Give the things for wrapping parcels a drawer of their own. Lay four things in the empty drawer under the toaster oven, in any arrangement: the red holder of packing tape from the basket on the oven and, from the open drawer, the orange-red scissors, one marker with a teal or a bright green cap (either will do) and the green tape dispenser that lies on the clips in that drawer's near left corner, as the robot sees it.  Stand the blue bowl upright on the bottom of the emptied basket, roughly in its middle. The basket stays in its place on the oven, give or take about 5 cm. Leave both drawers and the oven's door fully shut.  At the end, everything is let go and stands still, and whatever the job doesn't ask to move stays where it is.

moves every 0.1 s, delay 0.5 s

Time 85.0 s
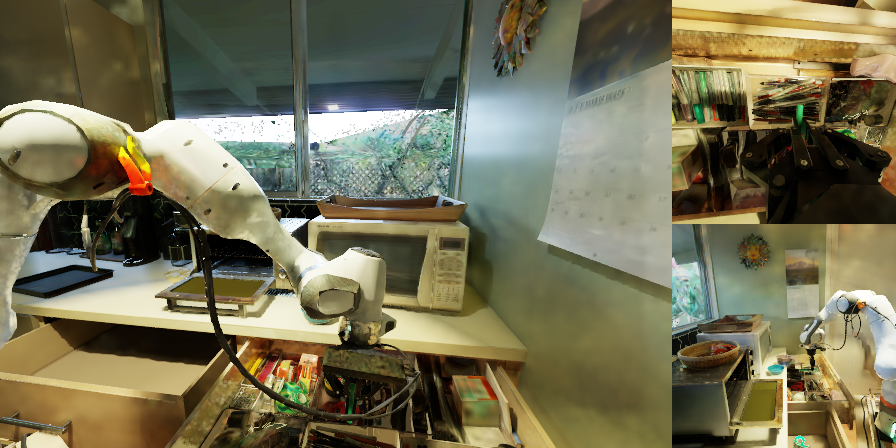C511 R502625367492599493401493513012e415493336

R445490508499500496490
R446490509499500496490
R446490509499500496490
R447491509499500495490
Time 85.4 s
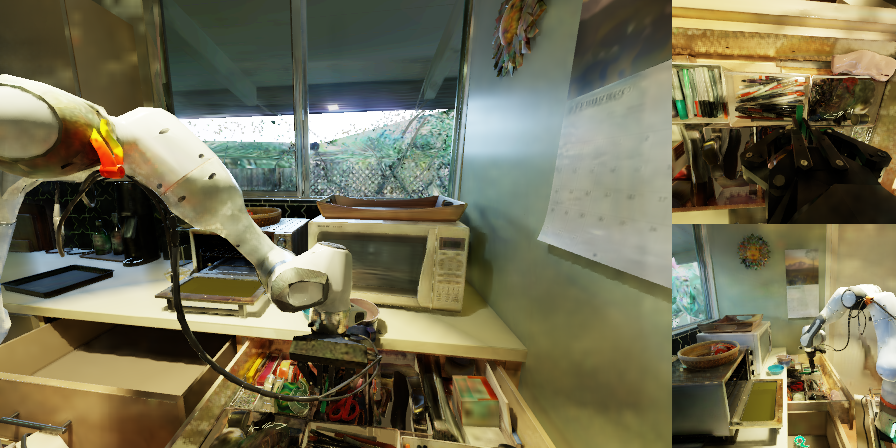C511 R490625371495599491401496513012e407488336

R447491509499501495490
R447491509499501495490
R447491509499501496490
R448491509499500496490
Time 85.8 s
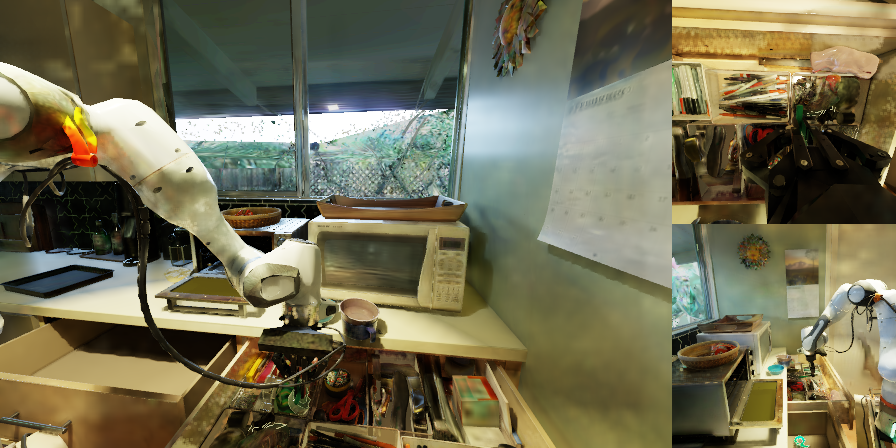C511 R474624375498599488401500512012e398483334

R449491509500500496490
R450491509500500495490
R451491509500501495490
R451491509499501495490
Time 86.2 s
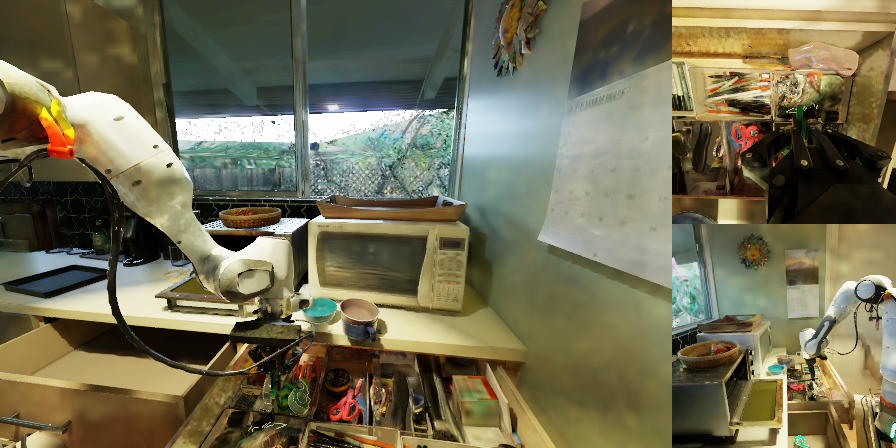C511 R459623380502599485401503512012e391480332

R451491509499501496490
R451492508499500496490
R451492507498500496490
R452492506498500496490
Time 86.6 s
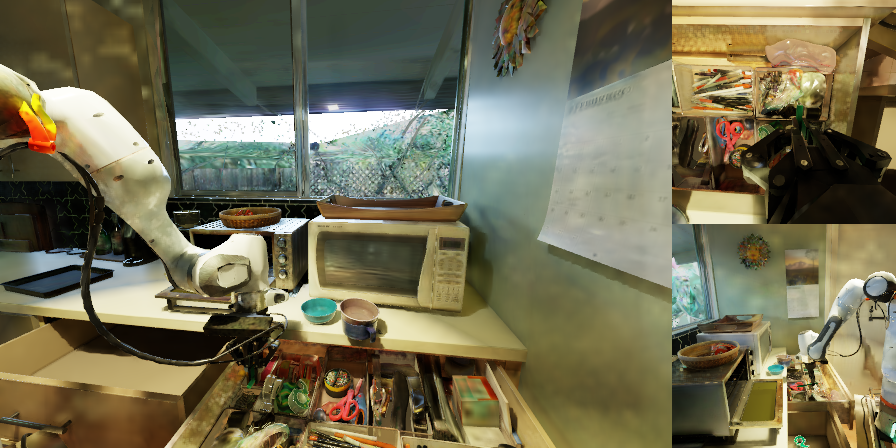C511 R447623384504599483401506512012e385479330

R452491505498501497490
R453491504498501497490
R453492504
R452493504
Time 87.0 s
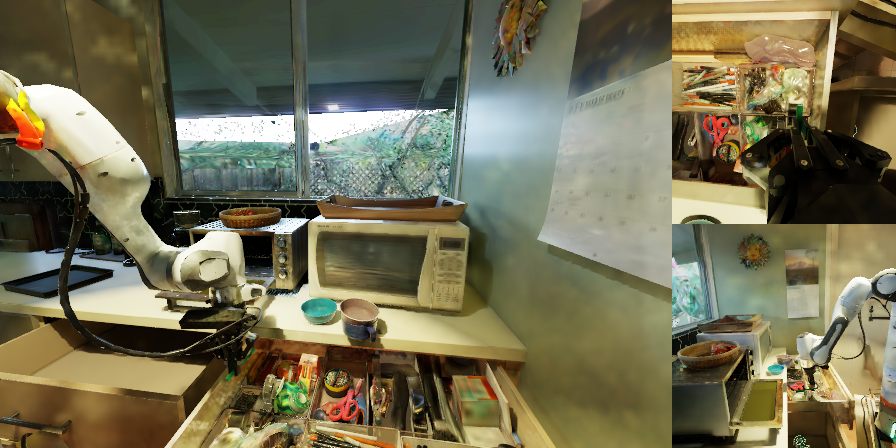C511 R433622389508598483401510511012e379477328

R451494504500502499490
R450494504501502500490
R450495504502502501490
R450495503502502502490
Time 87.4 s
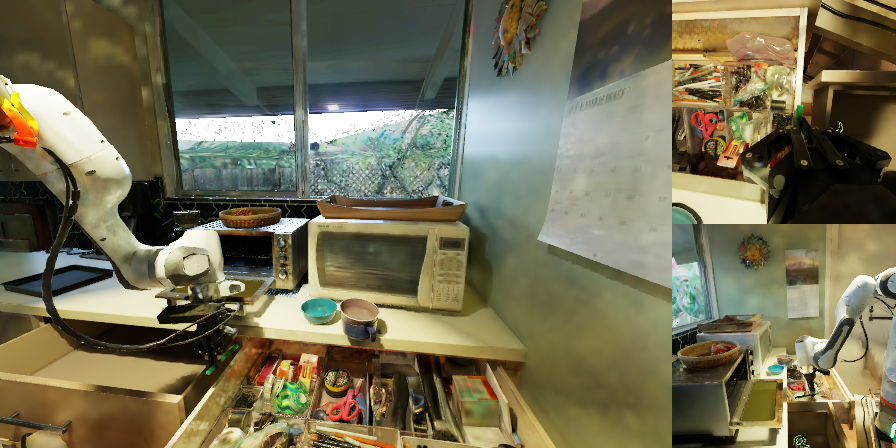C511 R419622393511598481401513510012e375477327

R450496503503502502490
R451496503504502503490
R451497504504502503490
R451498505505502503490
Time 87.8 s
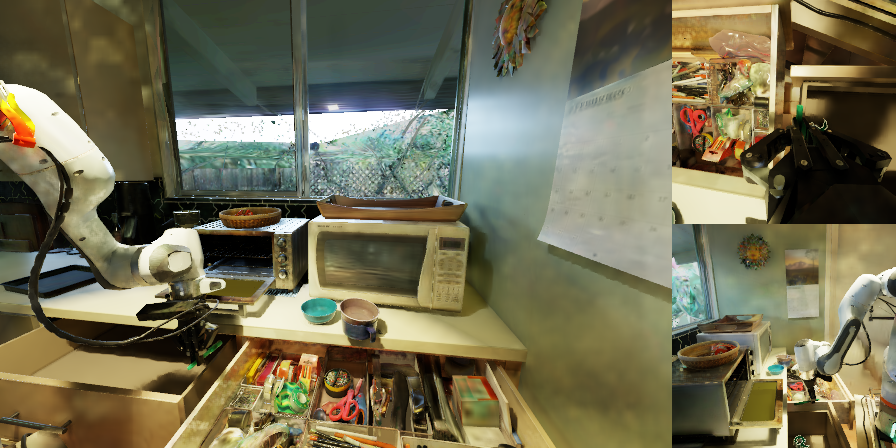C511 R405622396512598482401514510012e371477326

R451499506506502503490
R451499506506502503490
R452500506506502503490
R452500506506502503490
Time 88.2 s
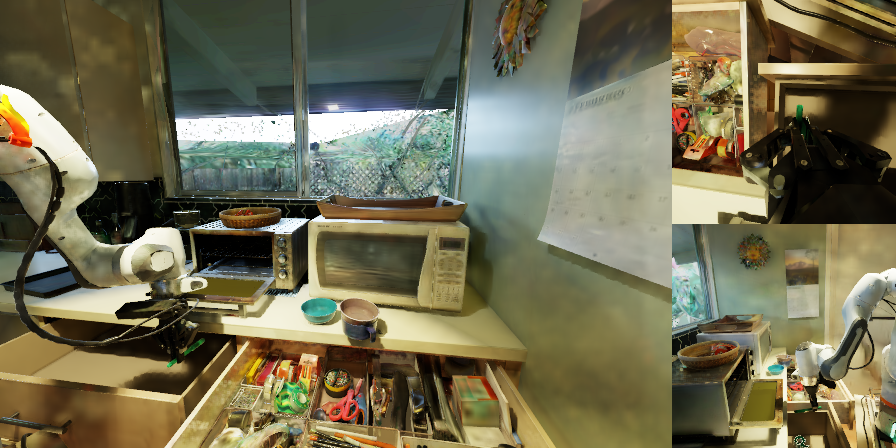C511 R389622399509598484401511511012e368476325

R453504507506502503490
R453508507506502504490
R459518508506502504490
R464528508505503505490
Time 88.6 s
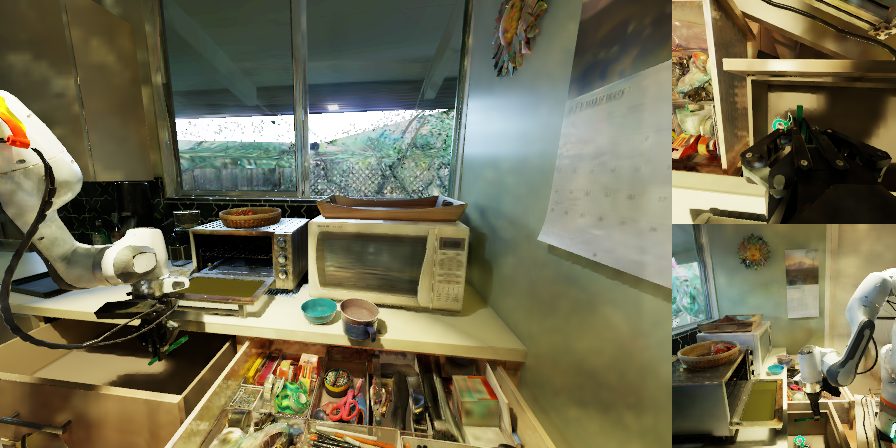C511 R376623402507599488401508512012e366476325

R477539507504503505490
R488547507503502504490
R495551508502502504490
R500554509501502504490
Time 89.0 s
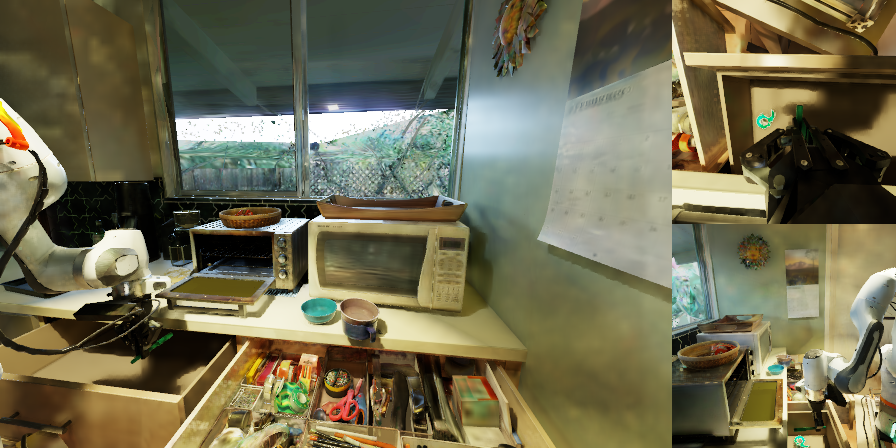C511 R363624405505600495401505512012e365477327

R502554512500502503490
R502553515500502503490
R500551515
R499549514
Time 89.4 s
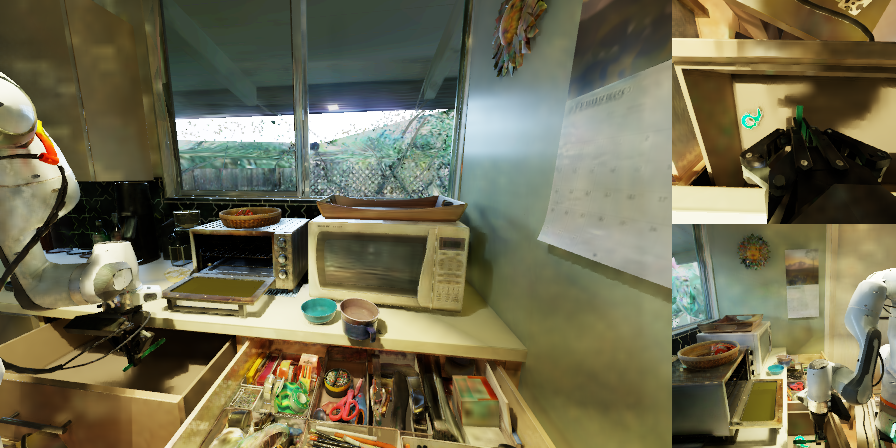C511 R357635407502600500401502513012e369480338

R499544511
R500540509
R501528507
R502524506
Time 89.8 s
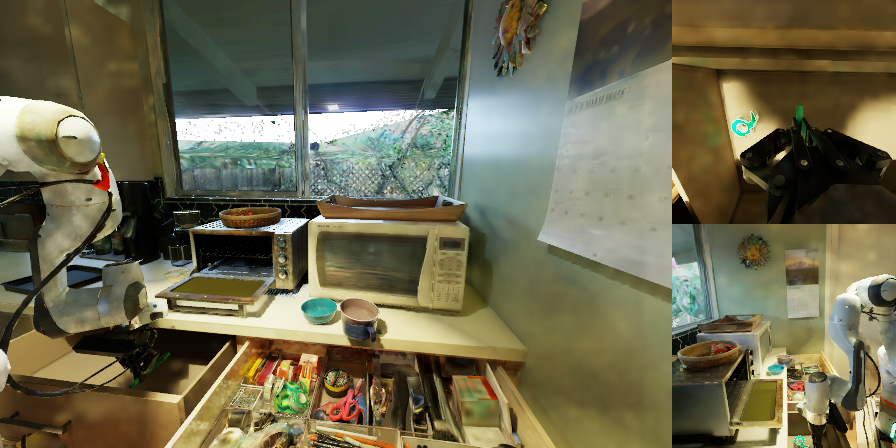C511 R358651410499600501401499514012e375488357

R503520505
R504518505
R503515504
R503513503
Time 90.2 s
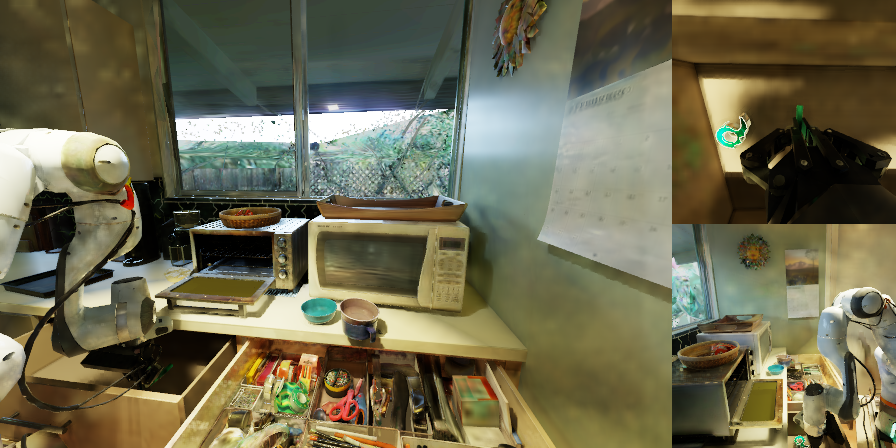C511 R357661411498600500401498514012e374496367

R503512503
R504512503
R504509503
R504509503
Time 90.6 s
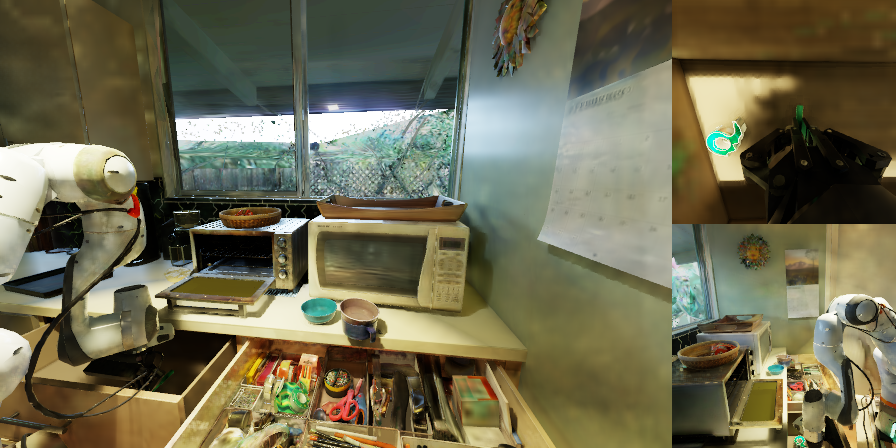C511 R357666411498600500401498514012e372500372

R504509503
R504508502
R504506502
R504504502
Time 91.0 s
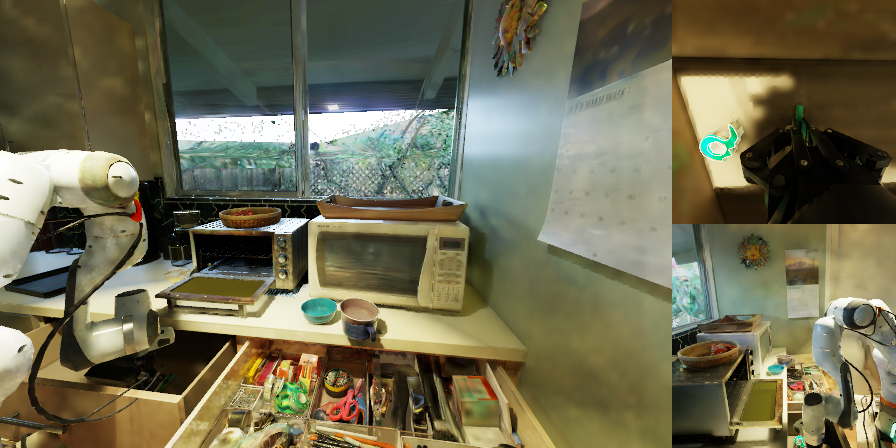C511 R357669412498600500401498514012e371502374

R504502502
R504501502
R504501502
R503501501
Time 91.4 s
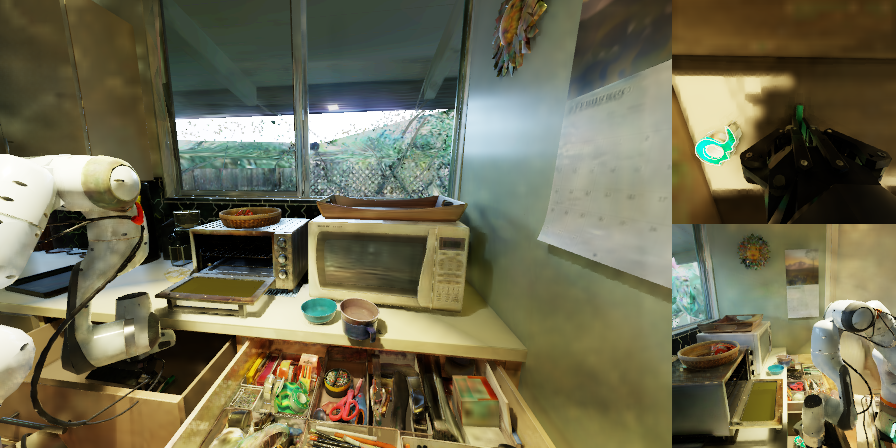C511 R357671412498600500401498514012e370504376

R502501501
hold
hold
hold
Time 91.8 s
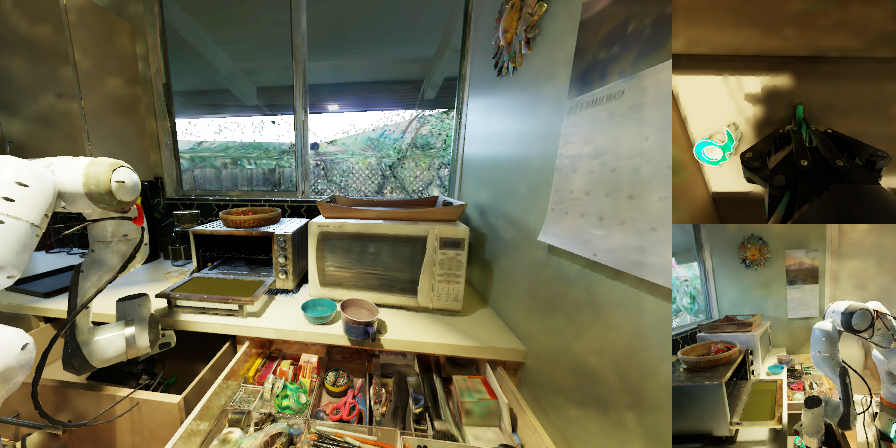C511 R357671412499600500401499514012e370505376

hold
R500500500499500500516
R500500500499500500516
R500500500499500500516
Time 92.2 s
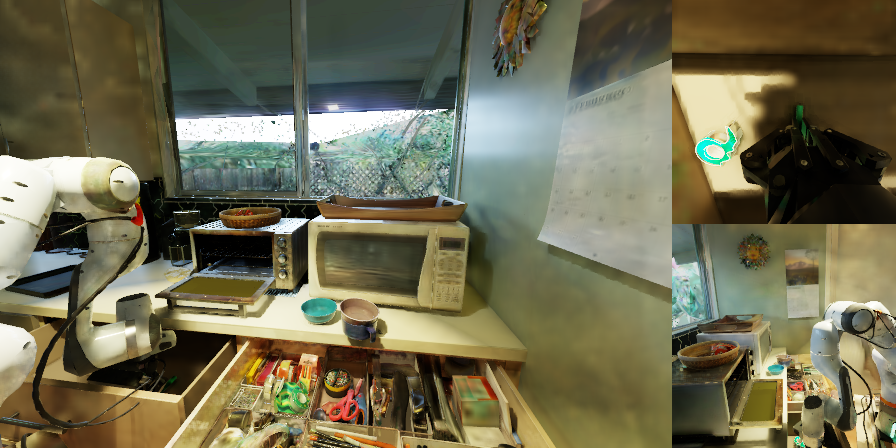C511 R358671412499600500401499515012e369505376

R500500499499500500507
hold
hold
hold
hold
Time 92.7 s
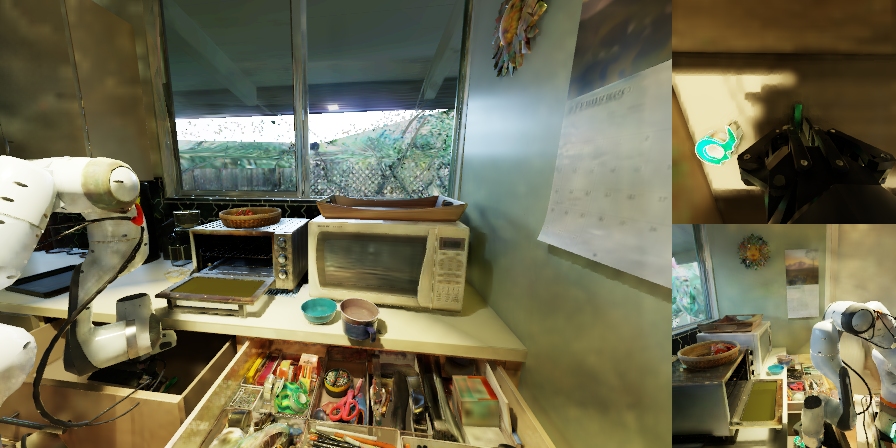C511 R357671413499600500401499515028e369505377

hold
hold
hold
R501488498
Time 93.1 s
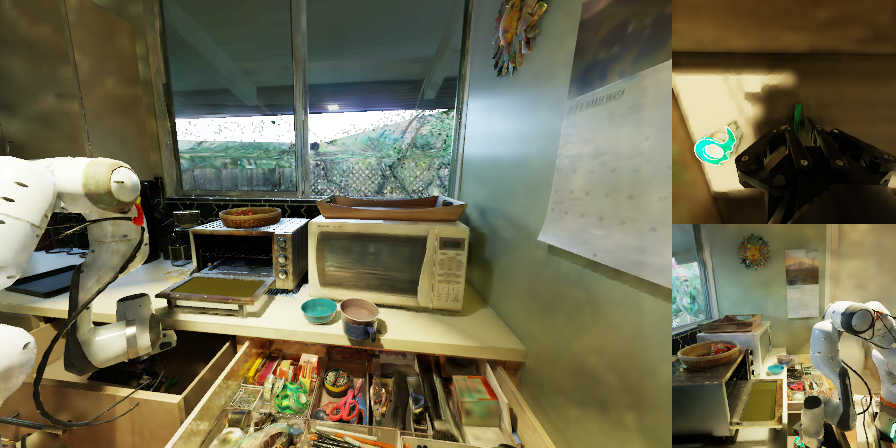C511 R357671413499600500401499515027e370505377

R501477498
R501466498
R502457498
R504450495
R505446492
R510435489
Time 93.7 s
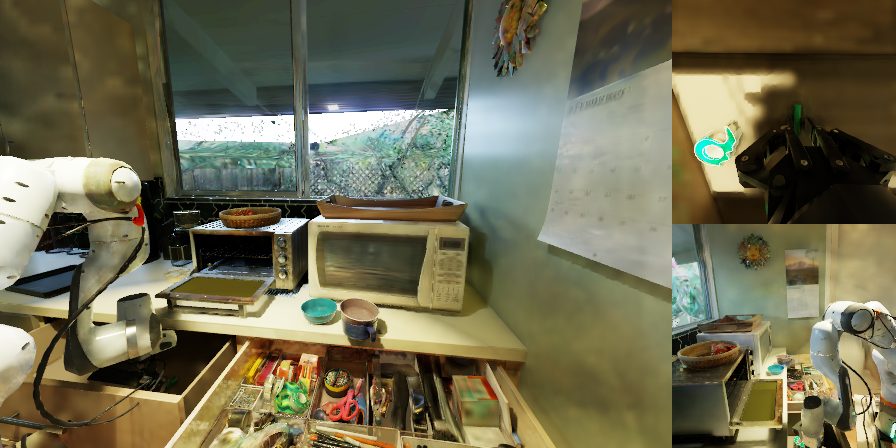C511 R357670413498600499401498515027e372503375

R515425486499499498500
R529419483497498496500
R528438482498498495500
R536439480497498494500
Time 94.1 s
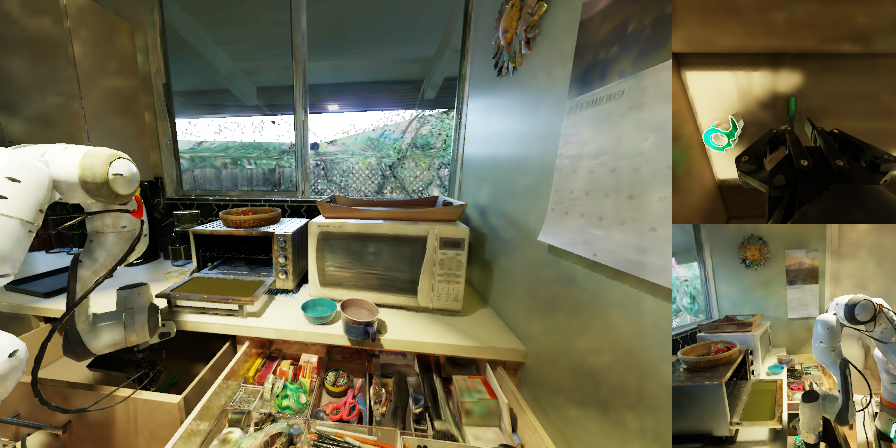C511 R356661415498600500401498516027e375497368

R537450478496498495500
R539453479496498495500
R542459481497498495492
R544465480497498496492
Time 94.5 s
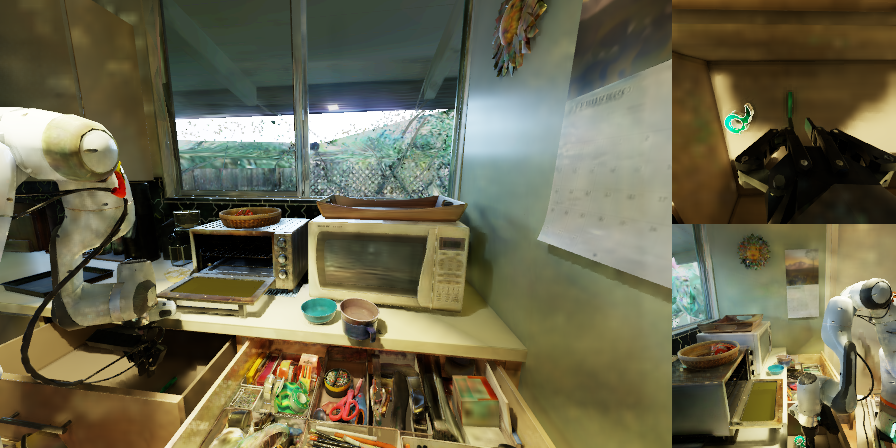C511 R360642415498600498401499516027e376486352

R545474479497498497495
R547480479497498497500
R548487480497499498500
R548491480497499498500
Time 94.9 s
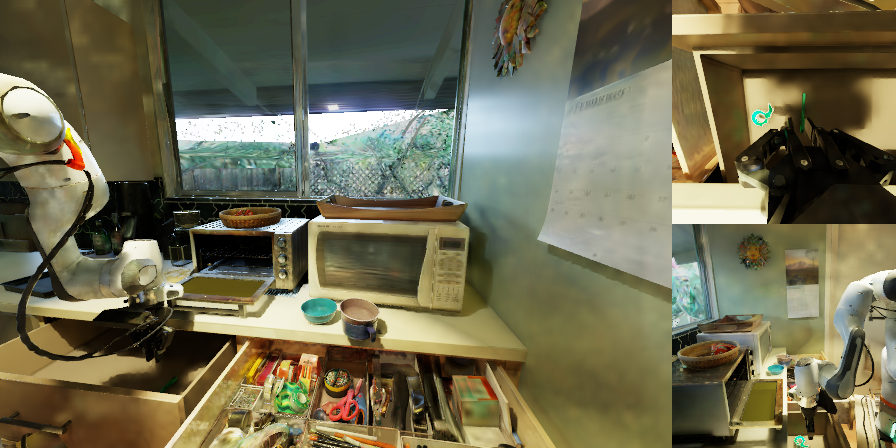C511 R370630411503600493401504515025e371479337

R549494481497498497500
R549495481497497497500
R548496482497497497500
R548496483497498497500
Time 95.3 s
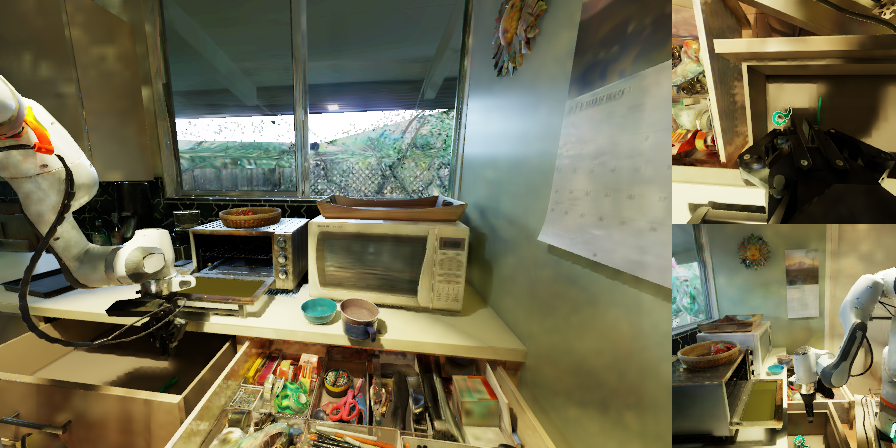C511 R386624406507599488401508515020e369477330

R548497484497498497500
R548498486498498498500
R548499489498498498500
R548501492
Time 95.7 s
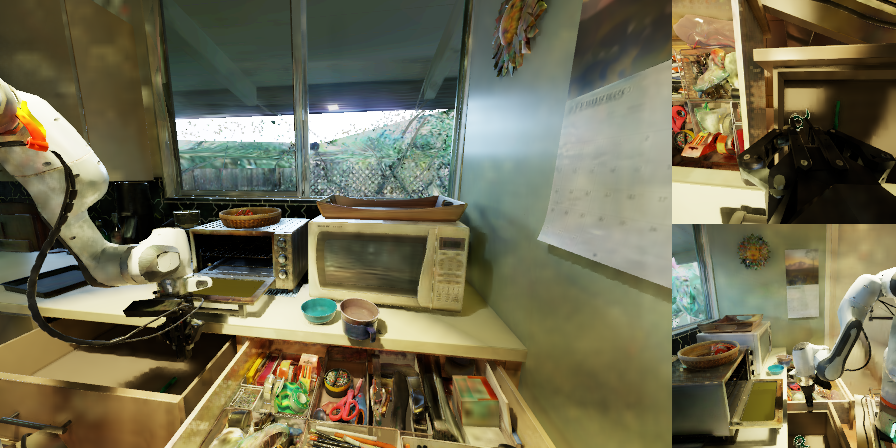C511 R400623402510598485402512514020e371477329

R548503494500498499500
R548504496
R549506498502498499500
R550507500503497499500
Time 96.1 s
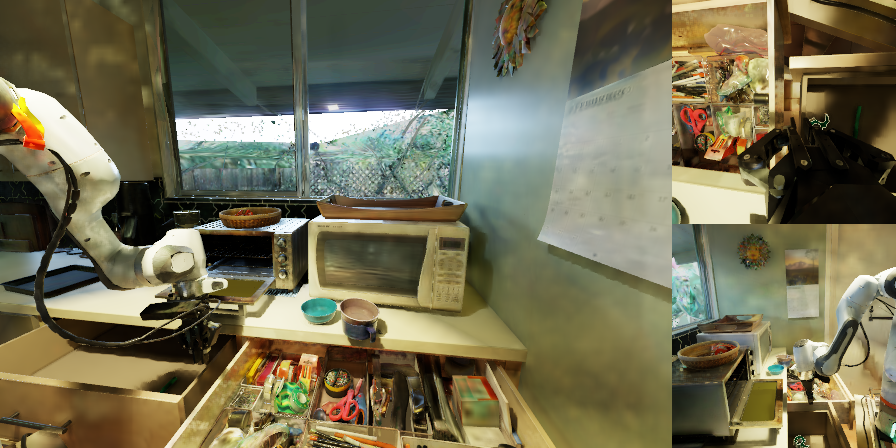C511 R415622397513598483402516514020e374477329

R550508501504497499500
R549509502505498499500
R550509503505498499500
R550509504505498499500
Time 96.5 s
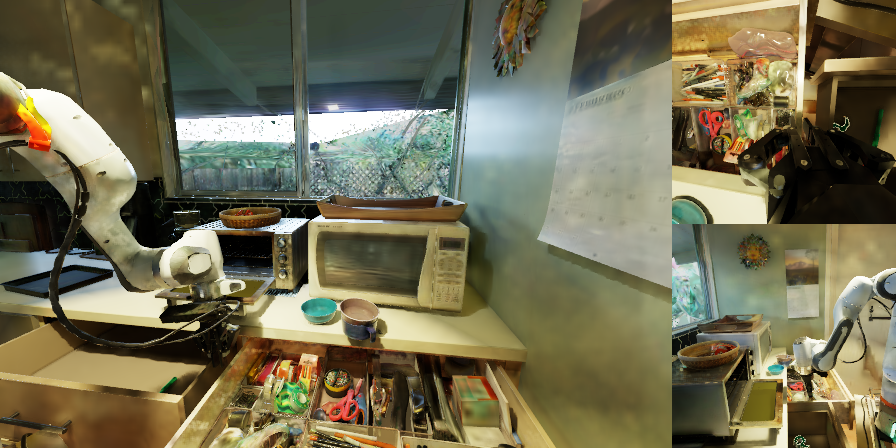C511 R427623394515597482403518514020e378478331

R550509504505498499500
R551509504505498499500
R551510504505497499500
R551510503506497498500
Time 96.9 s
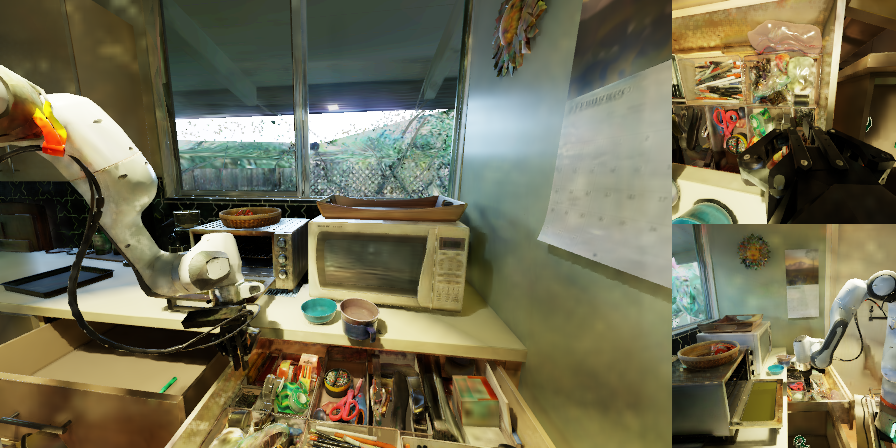C511 R442624393517597485403519515020e385479333

R552510503506497498500
R552510503505498498500
R552509503505498498500
R552509504505497498500
